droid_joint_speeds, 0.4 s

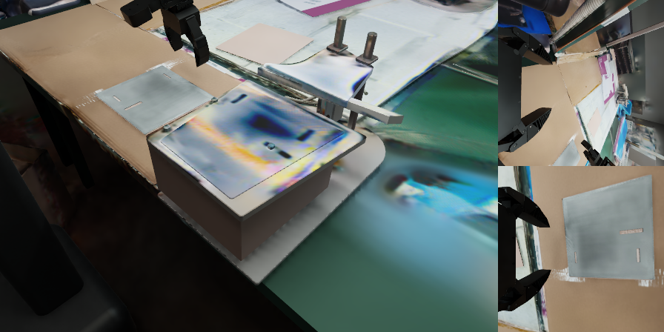R joints 60 -164 -36 -88 0 -22 38, 486 -94 35, 13 3 -99, 8 100 4, 92. L joints 21 44 61 -141 35 78 -50, 370 435 211, 75 -31 -58, -40 -92 -2, 94. Camera -21 -803 501, 51 51 -69, 71 -71 0

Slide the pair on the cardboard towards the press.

[0.10, 0.00, -0.13, 0.13, 0.08, -0.19, 0.13, 0.00, 0.00, 0.00, 0.00, 0.00, 0.00, 0.00, 0.00, 0.00]
